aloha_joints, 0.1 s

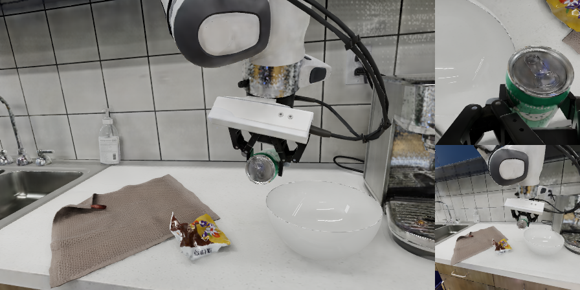R joints -12 4 -25 -132 37 147 -55, 481 -319 152, 38 8 -92, 20 97 16, 58. Camera -10 -343 333, 94 22 -26, 21 -98 -6
[-0.216, 0.076, -0.438, -2.307, 0.638, 2.566, -0.968, 0.66]

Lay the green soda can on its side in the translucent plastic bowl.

[-0.268, 0.104, -0.449, -2.282, 0.759, 2.598, -1.220, 0.21]
